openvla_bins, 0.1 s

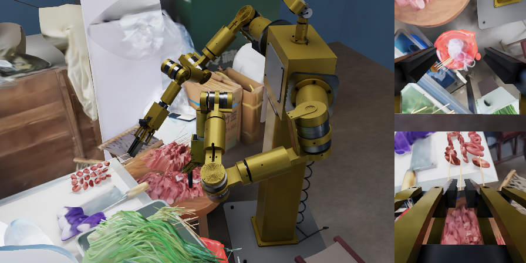R -266 85 1911, -55 83 6, -47 -37 80, 13. L 20 207 1732, 0 82 57, 100 6 -8, 77. Camera 1369, 0 -83 -56

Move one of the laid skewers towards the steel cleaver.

128 128 128 127 128 128 39 128 128 128 128 128 128 218
